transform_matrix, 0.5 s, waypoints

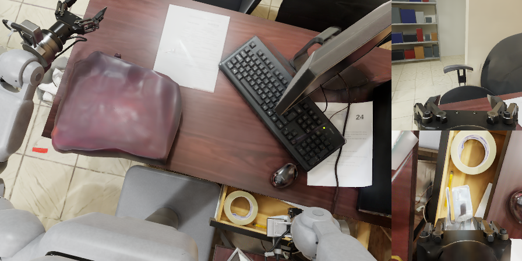R 149 -406 207, -5 -15 -99, 98 18 -7, 49. L 651 314 322, 91 -28 -30, -29 -96 1, 88. Camera 213 -100 1135, 16 4 -99, 23 -97 0
right matrix: -0.192 0.980 -0.047 0.149 0.972 0.183 -0.146 -0.406 -0.135 -0.074 -0.988 0.207; gripper: 0.049
left matrix: 0.289 -0.287 0.913 0.651 -0.075 -0.958 -0.277 0.314 0.954 0.011 -0.299 0.322; gripper: 0.088

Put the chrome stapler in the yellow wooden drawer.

right matrix: -0.190 0.981 -0.047 0.148 0.972 0.182 -0.147 -0.406 -0.135 -0.073 -0.988 0.128; gripper: 0.006
